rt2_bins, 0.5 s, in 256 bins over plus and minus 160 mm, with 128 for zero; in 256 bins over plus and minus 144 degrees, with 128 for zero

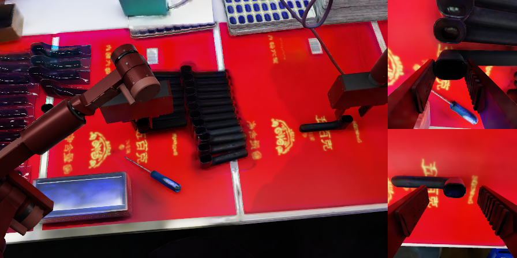R 483 -427 80, -1 0 -100, 4 -100 0, 56. L 503 111 66, 0 1 -100, 11 -99 -1, 31. Camera 73 14 949, 42 -4 -91, -8 -100 0

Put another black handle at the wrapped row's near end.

0 103 200 134 128 128 169 100 126 170 155 128 128 127 200
